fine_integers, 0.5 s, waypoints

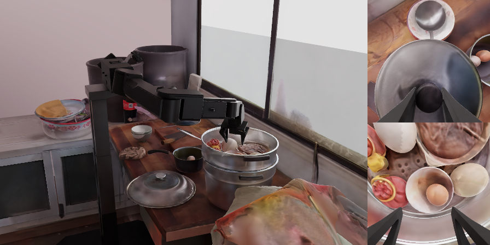R 392 -508 332, 17 17 -97, 70 -72 0, 68. L 431 153 238, 44 -30 -85, -57 -82 -1, 34. Camera -326 -1710 923, 35 87 -34, 93 -37 0
39206,-50782,33224,-28094,-11412,-3451,6794,43065,15317,23780,27455,-8588,7926,3438

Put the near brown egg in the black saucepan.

40069,-51560,31310,-24608,-18885,-1765,5434,42948,15173,23633,27453,-8558,7920,2991
